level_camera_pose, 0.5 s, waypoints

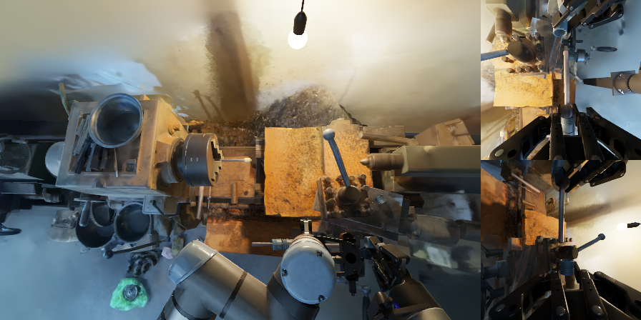R 258 676 -77, -20 67 72, 3 -73 69, 29. L 91 666 -79, 13 99 -1, -2 0 -100, 25. Camera 1050, -13 97 23, 99 13 0
R565669231480567572503427569029 L523667230513599499498500400025

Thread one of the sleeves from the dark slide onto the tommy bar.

R561667228478562575504423564000 L523666230514599499498500400000
